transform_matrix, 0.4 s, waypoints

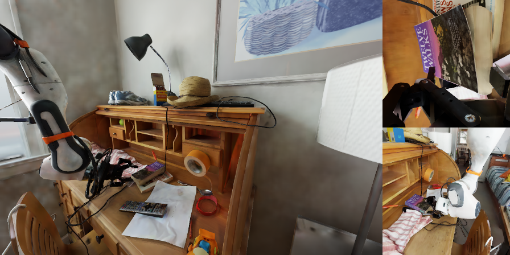R 609 29 56, 88 -24 -40, -39 11 -91, 72. Camera 318 -598 435, 77 61 -19, 62 -79 1
matrix: -0.261 -0.390 0.883 0.609 -0.965 0.107 -0.238 0.029 -0.002 -0.915 -0.404 0.056; gripper: 0.072

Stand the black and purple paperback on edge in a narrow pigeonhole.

matrix: -0.277 -0.404 0.872 0.615 -0.961 0.113 -0.253 0.025 0.004 -0.908 -0.419 0.045
